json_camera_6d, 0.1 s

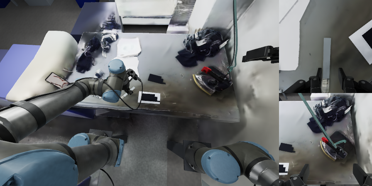R 416 -117 376, 12 -10 99, 99 7 -11, 88. L -89 -9 774, 7 36 93, 69 65 -31, 37. Camera 752, -7 -36 -93
{"right": {"position": [0.416, -0.117, 0.376], "rotation": [0.062, -0.992, -0.112, 0.991, 0.074, -0.109], "gripper": 0.088}, "left": {"position": [-0.089, -0.009, 0.774], "rotation": [0.716, -0.667, 0.205, 0.694, 0.650, -0.310], "gripper": 0.037}}

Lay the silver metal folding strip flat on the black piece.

{"right": {"position": [0.416, -0.117, 0.376], "rotation": [0.062, -0.992, -0.112, 0.991, 0.074, -0.110], "gripper": 0.088}, "left": {"position": [-0.094, -0.010, 0.778], "rotation": [0.739, -0.645, 0.195, 0.670, 0.672, -0.317], "gripper": 0.038}}
